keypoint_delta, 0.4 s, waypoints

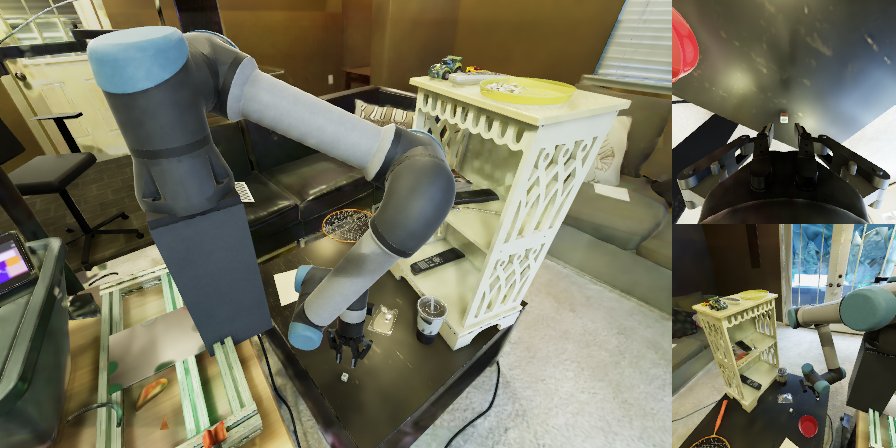R 10 830 480, -10 96 -27, 93 0 -36, 34. Camera 907, -2 58 81, 100 3 0

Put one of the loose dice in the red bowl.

R500546488502500503491499499
